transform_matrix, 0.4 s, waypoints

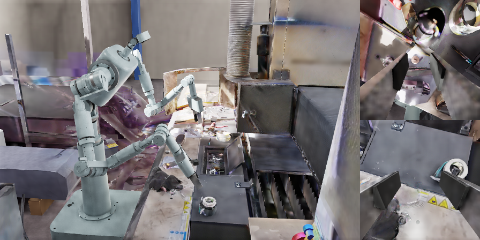R 514 -498 82, 48 15 -86, 28 -96 -1, 73. L 479 302 84, 18 11 -98, 54 -84 0, 40. Camera 573 -1774 844, -10 93 -34, 99 11 0
right matrix: 0.831 0.285 0.478 0.514 0.241 -0.959 0.152 -0.498 0.502 -0.012 -0.865 0.082; gripper: 0.073
left matrix: 0.826 0.535 0.177 0.479 0.524 -0.845 0.110 0.302 0.208 0.002 -0.978 0.084; gripper: 0.040

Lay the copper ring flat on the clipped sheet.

right matrix: 0.631 0.656 0.414 0.417 0.537 -0.755 0.377 -0.370 0.560 -0.016 -0.828 0.081
left matrix: 0.825 0.536 0.178 0.479 0.525 -0.844 0.110 0.302 0.209 0.003 -0.978 0.084; gripper: 0.039
